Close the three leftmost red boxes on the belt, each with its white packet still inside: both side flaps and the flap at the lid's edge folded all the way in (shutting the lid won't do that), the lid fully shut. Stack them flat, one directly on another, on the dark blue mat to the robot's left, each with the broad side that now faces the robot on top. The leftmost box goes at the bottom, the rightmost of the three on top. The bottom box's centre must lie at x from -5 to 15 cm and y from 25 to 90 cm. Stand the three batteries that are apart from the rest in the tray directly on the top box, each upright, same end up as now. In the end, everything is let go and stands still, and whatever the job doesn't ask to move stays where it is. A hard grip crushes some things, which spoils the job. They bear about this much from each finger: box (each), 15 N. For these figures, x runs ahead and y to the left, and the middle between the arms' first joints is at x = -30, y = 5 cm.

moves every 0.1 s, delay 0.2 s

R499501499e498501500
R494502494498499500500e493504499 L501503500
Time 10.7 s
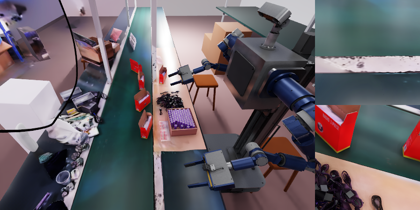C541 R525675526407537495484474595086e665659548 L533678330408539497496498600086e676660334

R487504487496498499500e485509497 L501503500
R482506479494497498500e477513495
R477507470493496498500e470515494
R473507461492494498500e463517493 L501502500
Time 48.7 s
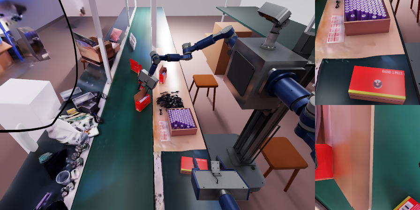C541 R467696514460592505421463549072e559629547 L548645333500545589600501500086e620606263

R495489489497499500486
R485493470493498499478
R477500453490497499482
R486501467493498500476
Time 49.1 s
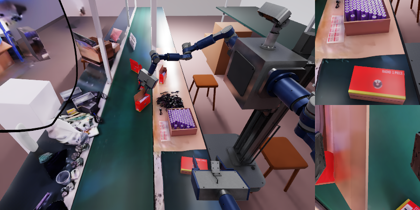C541 R465695511461592502421465550055e558628545 L548645333500545589600501500086e620606263

R498501489498500500481
R502499499500500500480
R503497498500500500485
R501494499504500506493
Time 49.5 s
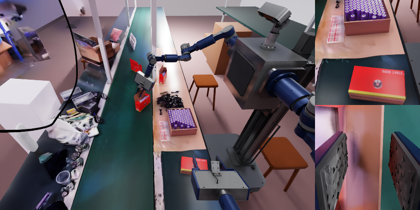C541 R461694500461592494419469551024e555627538 L548645333500545589600501500086e620606263

R500493500508500511500
R500493501513499520500
R499493502518499527500
R501497501520499529500
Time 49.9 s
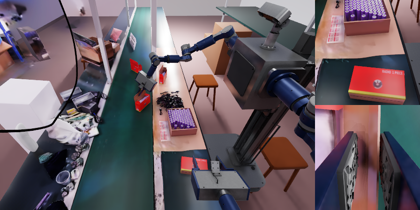C541 R461692500450586501425455548014e558630540 L548645333500545589600501500086e620606263

R501498499519499529500
R501500499518499527500
R501501498517499525500
R502501497514499520500
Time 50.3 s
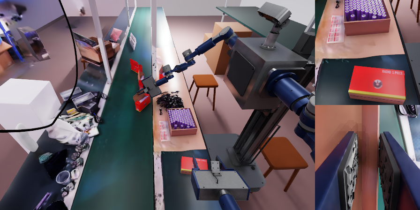C541 R460690502419554522453417530013e566641542 L548645333500545589600501500086e620606263

R503502497511500515500
R501502498505500508500
R501502498
R501503499
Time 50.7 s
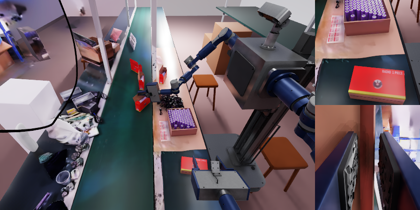C541 R461690501408526529477404514013e572649535 L548645333500545589600501500086e620606263

R501504499
hold
hold
R502501499498500497515
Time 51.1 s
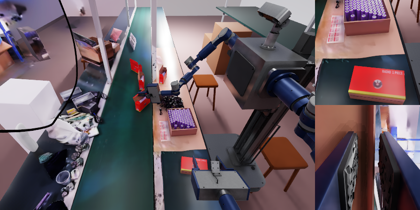C541 R461691501408525528478403514013e573650534 L548645333500545589600501500086e620606263

R504502498497500494515
R503501499490500485515
R501499499484500476510
R497496501480500471505
